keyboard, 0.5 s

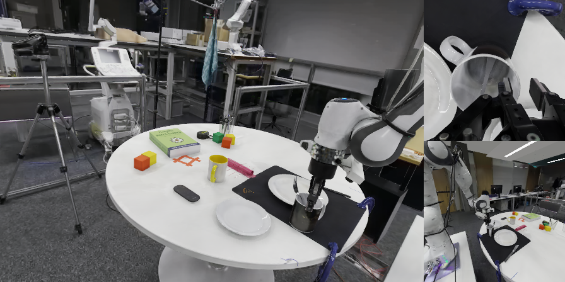R 365 449 639, 0 100 -1, -47 -1 -88, 28. Camera 560, 4 38 92, 99 -11 0

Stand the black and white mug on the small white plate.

> f7
